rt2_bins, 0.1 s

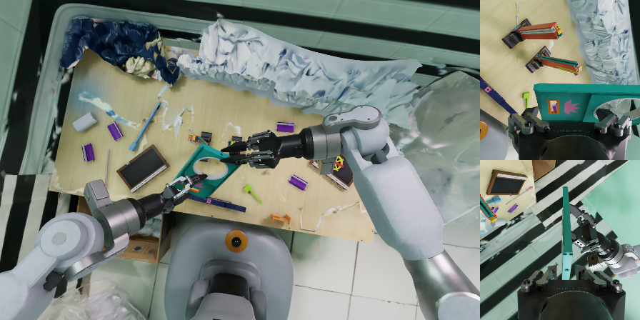R 513 60 434, -26 95 -15, -77 -11 63, 29. L 430 126 348, 38 -54 -75, 60 -48 64, 93. Camera 473 15 987, 6 2 -100, 15 -99 -1

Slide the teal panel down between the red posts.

0 127 130 128 128 128 128 185 128 128 128 128 128 128 125
